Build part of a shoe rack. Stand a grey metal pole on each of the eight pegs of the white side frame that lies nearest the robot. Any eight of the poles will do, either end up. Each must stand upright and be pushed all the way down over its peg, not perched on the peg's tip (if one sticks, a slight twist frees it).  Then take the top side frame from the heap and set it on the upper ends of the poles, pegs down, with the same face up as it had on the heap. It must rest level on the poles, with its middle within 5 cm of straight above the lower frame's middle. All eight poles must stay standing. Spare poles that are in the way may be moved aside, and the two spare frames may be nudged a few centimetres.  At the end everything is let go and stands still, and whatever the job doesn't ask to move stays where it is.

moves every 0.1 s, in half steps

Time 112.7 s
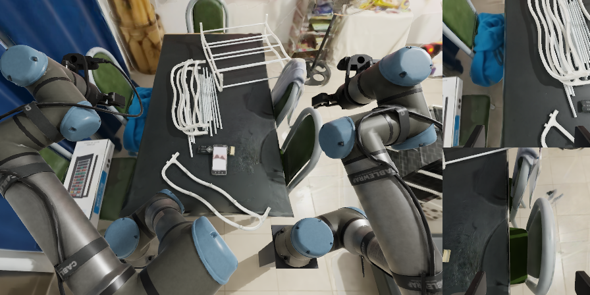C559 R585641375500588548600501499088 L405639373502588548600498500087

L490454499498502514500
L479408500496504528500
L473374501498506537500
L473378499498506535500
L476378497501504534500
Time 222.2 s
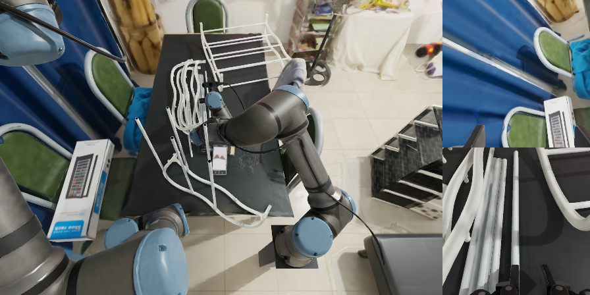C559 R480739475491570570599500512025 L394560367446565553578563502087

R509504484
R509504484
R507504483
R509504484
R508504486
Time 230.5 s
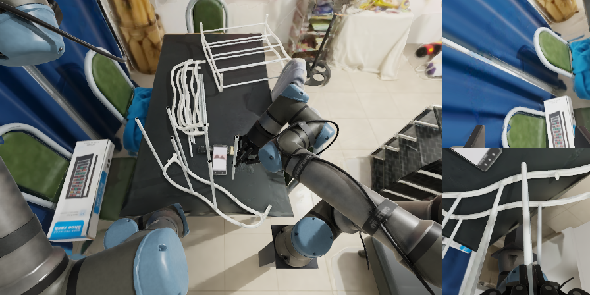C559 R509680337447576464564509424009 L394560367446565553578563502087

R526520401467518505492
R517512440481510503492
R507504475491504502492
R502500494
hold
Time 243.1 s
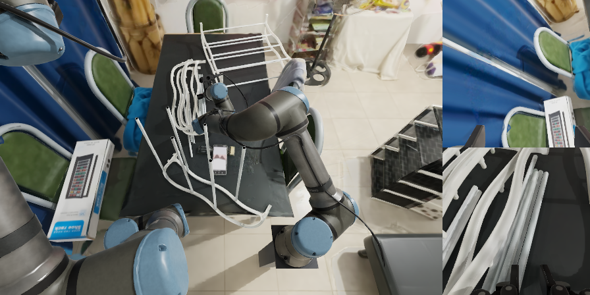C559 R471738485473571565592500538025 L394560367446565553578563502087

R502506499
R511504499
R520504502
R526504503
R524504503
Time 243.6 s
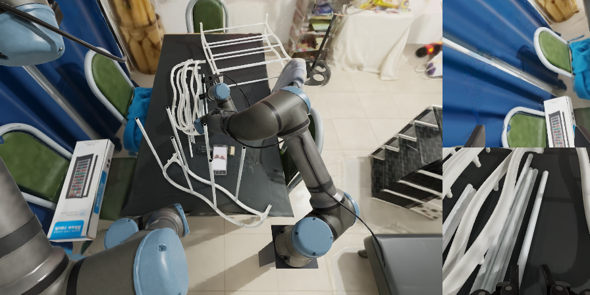C559 R474738485473571565592500538025 L394560367446565553578563502087

R521504500
R520504502
R518504501
R516504500
R511496499
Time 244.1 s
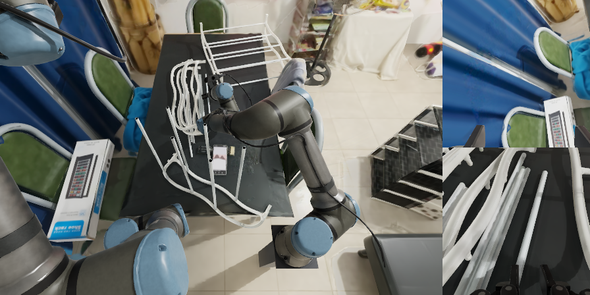C559 R477738486473571565592500538025 L394560367446565553578563502087

R506488500
R499482498500516500500
R495482496502532501500
R491484493502544501500
R491484493500544500500
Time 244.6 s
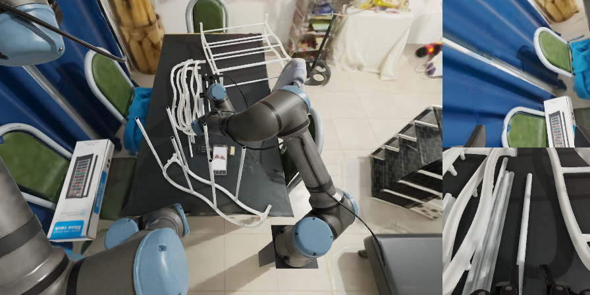C559 R477736485486571569598500520025 L394560367446565553578563502087

R493486496499528502500
R496490501499512502500
hold
hold
hold
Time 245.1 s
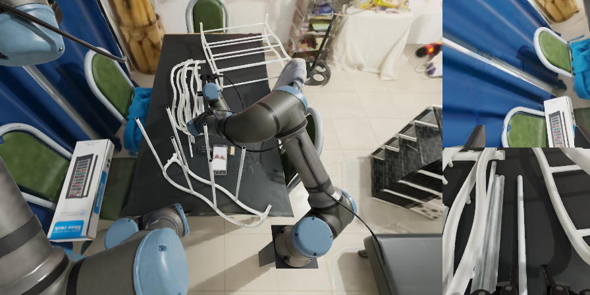C559 R477735485492571570599500511025 L394560367446565553578563502087

hold
R496508499
R490520499
R488520499
R492528498
R499530498
R501532498
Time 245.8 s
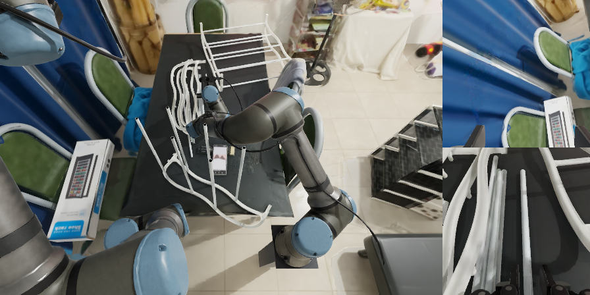C559 R475739484491571570599501511025 L394560367446565553578563502087

R500526500
R500516500
R500510500
R501506498501500498476
R501506498501500498476
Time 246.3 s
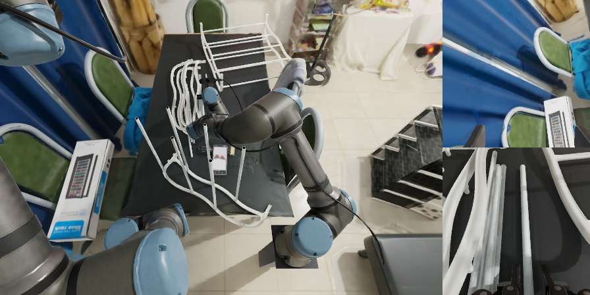C559 R475741485492570570599500511016 L394560367446565553578563502087

R501506498500500500478
R499506498500498500491
R499506498500498500492
R501506498498500499492
R501506498
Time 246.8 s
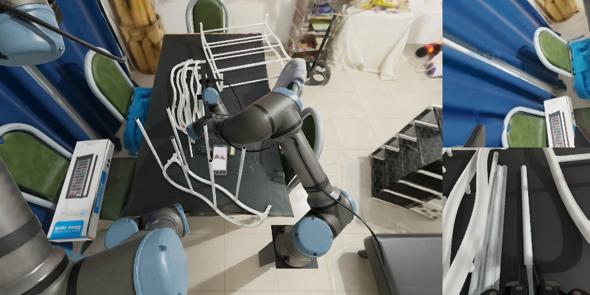C559 R475741485491570571599501512009 L394560367446565553578563502087

R501506498
R501506498
R501506498
R512484493
R524464488
R530428475490500497492
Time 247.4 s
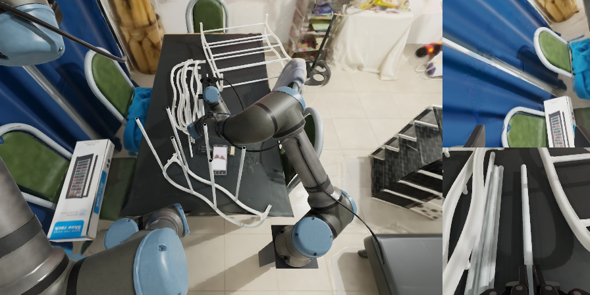C559 R478738483492571569599500511009 L394560367446565553578563502087

R523404469484500498492
R514384458480500498492
R511380455480500498492
R507378452478500498492
R505376452478500498492
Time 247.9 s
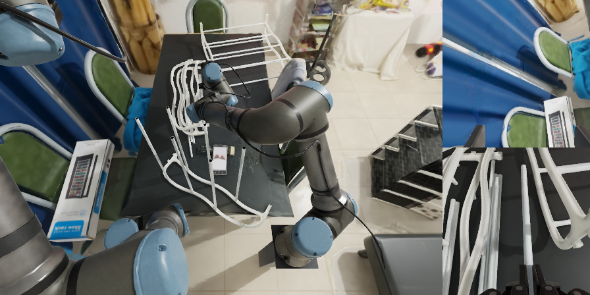C559 R481713473494582557599500511009 L394560367446565553578563502087

R503376451478500498492
R505378452480500498492
R505378452480500498492
R505376452480500498492
R505376454478500498492
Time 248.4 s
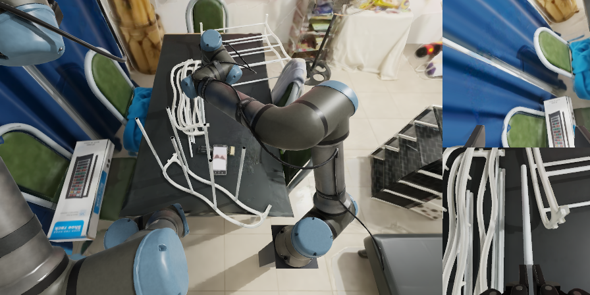C559 R482689463495590543599500511009 L394560367446565553578563502087

R505378454478500498492
R502422469486500498492
R502462486
hold
hold
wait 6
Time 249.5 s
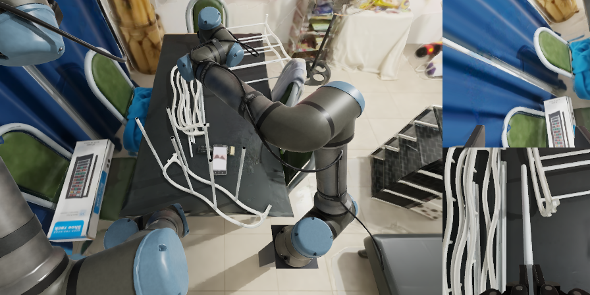C559 R483674457496594534599500511009 L394560367446565553578563502087

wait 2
R499486487498502506492
R498446448496508515492
R499392392491516531492
R505348335484522543492
R512328296477526552492
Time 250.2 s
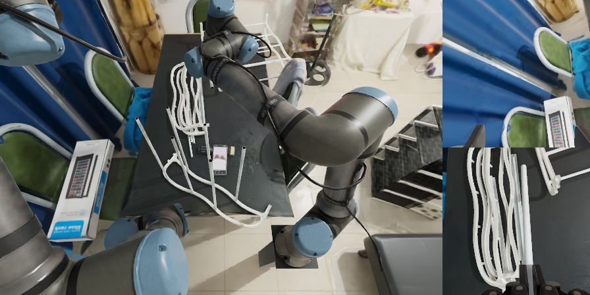C559 R483653436480594529598521500009 L394560367446565553578563502087

R523326270472528554492
R533342264471526552492
R541370281470520546492
R538404320473514536492
R527444383481510522492
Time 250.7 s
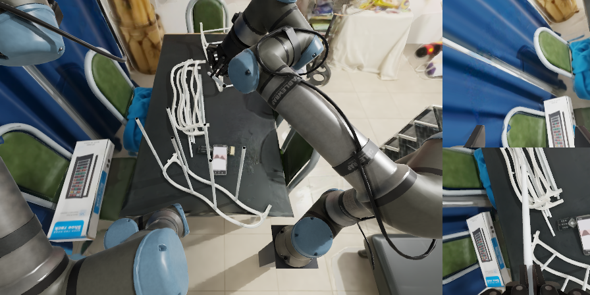C559 R490622389451586515583551477009 L394560367446565553578563502087

R513478447491504510492
R501498488
hold
R499504502
R499504502
R499504502
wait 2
R503494482497502503492
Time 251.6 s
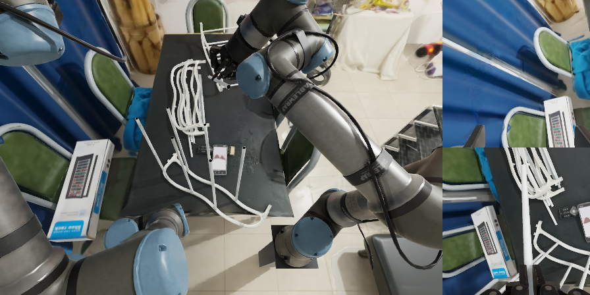C559 R491620385449585513581553475009 L394560367446565553578563502087

R515476433488504511492
R534452364477506523492
R556438302464508531492
R573436263457508536492
R584446247450506536492
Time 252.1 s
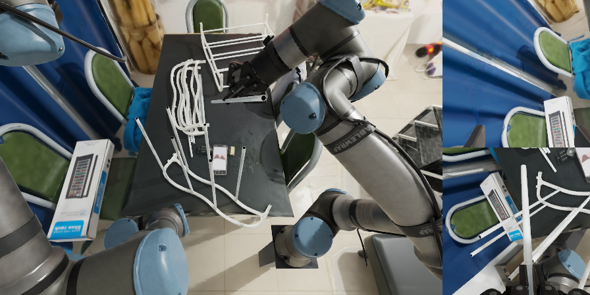C559 R502610348433574498568560457009 L394560367446565553578563502087

R588460255451502534492
R584476283453500528492
R573488329463498521492
R549496391474498511492
R522500452488498505492
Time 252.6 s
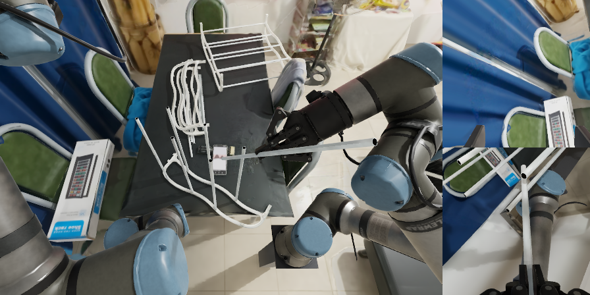C559 R517605309421558478558556440009 L394560367446565553578563502087

R506500487
hold
hold
hold
R498516499498500499492
R491562502490502493492
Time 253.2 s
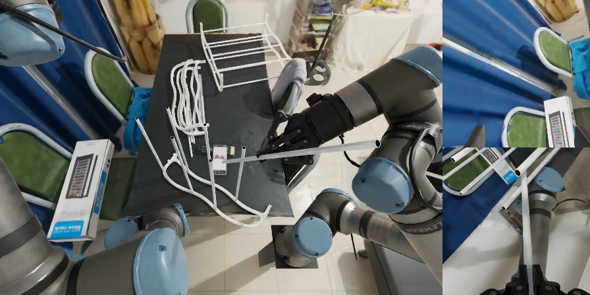C559 R517607307421557476558554439009 L394560367446565553578563502087

R485626502478506483492
R482686499468508472492
R488728490462510466492
R498750479460512464492
R511748468463512462492
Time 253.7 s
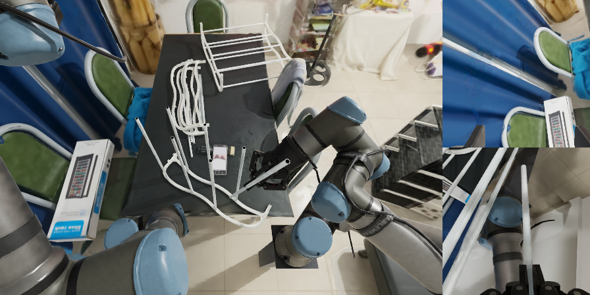C559 R515653305434566465561522424009 L394560367446565553578563502087

R520726464469512464492
R526682468475508470492
R521618477485506481492
R510552488494502492492
R501510496
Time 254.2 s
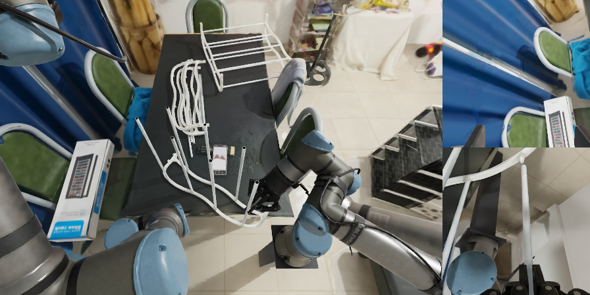C559 R519684299443571458559500419009 L394560367446565553578563502087

R500500500
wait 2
R501502502
R501502502
R503504505
R501504502
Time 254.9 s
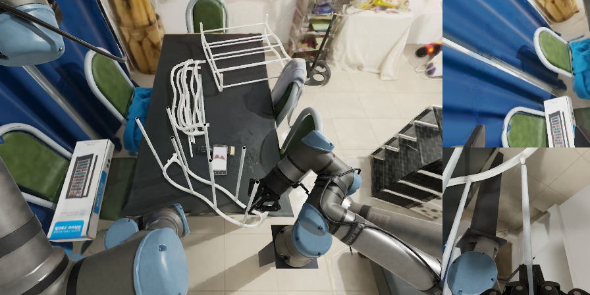C559 R519684300443571458559500419009 L394560367446565553578563502087

R503504505
R501504502
R501504502
R500504500
R500506500
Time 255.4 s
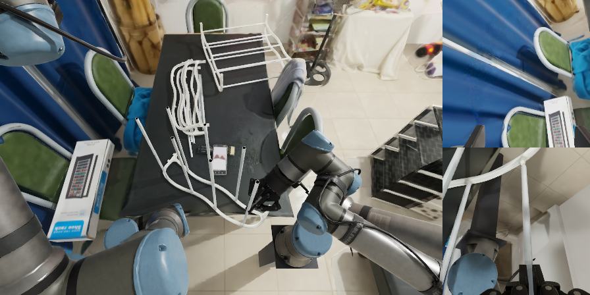C559 R520685300443571458559500419009 L394560367446565553578563502087

R498506499
R498506499
R496506499
R498506499
R496504499
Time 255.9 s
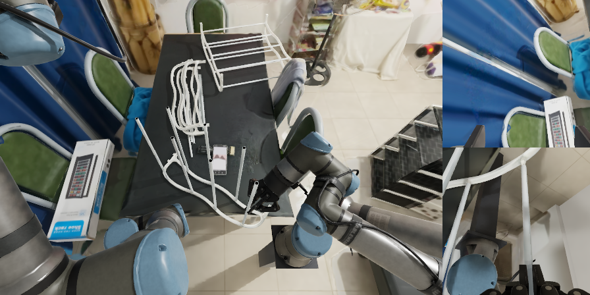C559 R519686300443571458559500419009 L394560367446565553578563502087

R498504499
R498504499
R500506500
R500506500
R500506500
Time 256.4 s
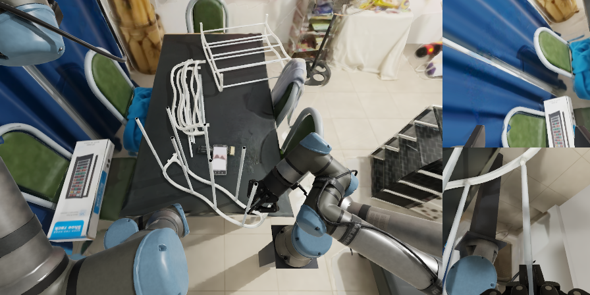C559 R519687300443571458559500419009 L394560367446565553578563502087

R500506500
R499506502
R501506502
R501504502
hold
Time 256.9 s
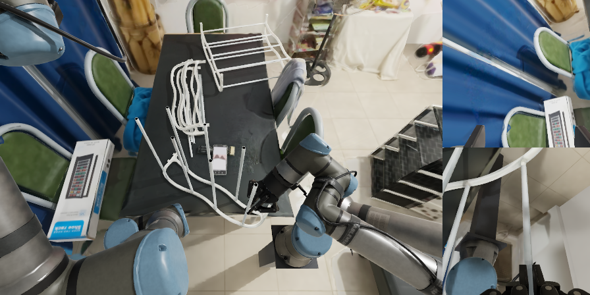C559 R519688300443571458559500419009 L394560367446565553578563502087

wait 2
R500502500
R500504500
R500506500
R500506500
R500506500
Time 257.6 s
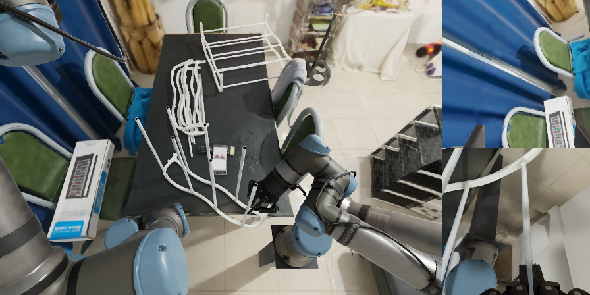C559 R519689300443571458559500419009 L394560367446565553578563502087

R500504500
R500504500
R500504500
R499506502
R499506502
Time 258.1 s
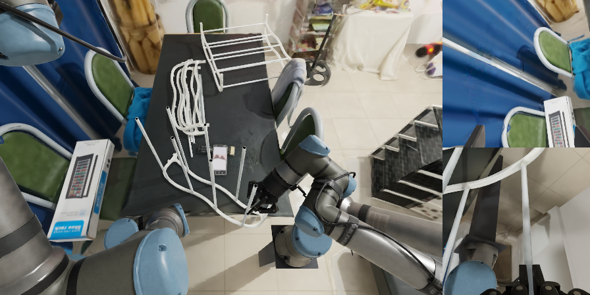C559 R519691300444571458559500419009 L394560367446565553578563502087

R499506502
R500506500
R500500500
hold
R500498500
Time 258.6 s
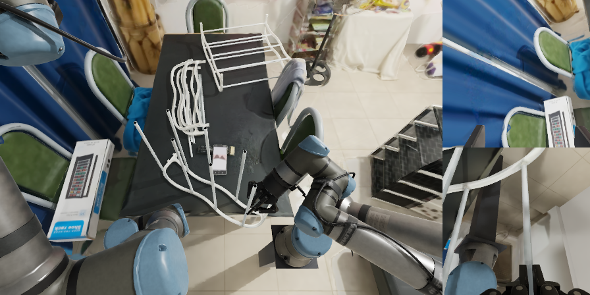C559 R519691300443571458559500419009 L394560367446565553578563502087

R500496500
R499494502
R499496502
hold
hold
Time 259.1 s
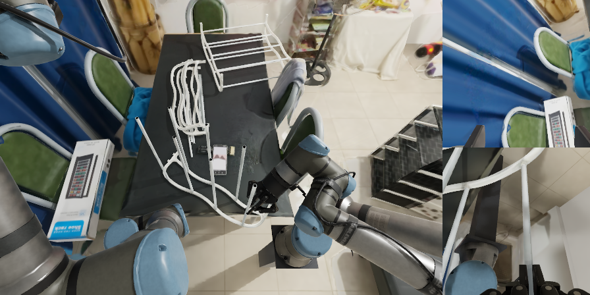C559 R519690300443571458559500419009 L394560367446565553578563502087

hold
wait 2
R500498500500500500516
R500498500500500500516
R500500500500500500516
R500500500500500500505
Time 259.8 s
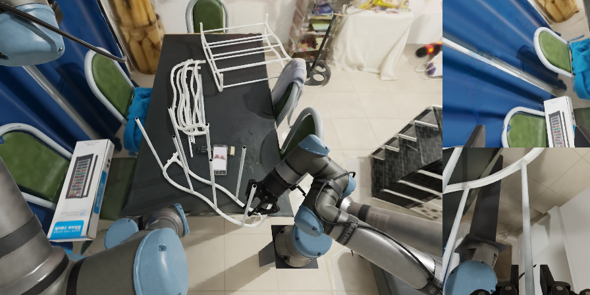C559 R519690300443571458559500419025 L394560367446565553578563502087

hold
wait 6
R526466520
R552432537
R570406553
R570410553
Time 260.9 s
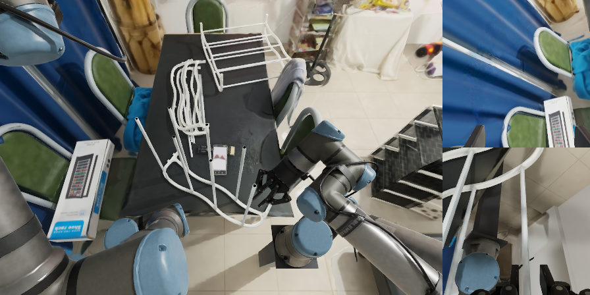C559 R528679307444571458559500419025 L394560367446565553578563502087

R570410553
R570408553
R545442533
R518476516
hold
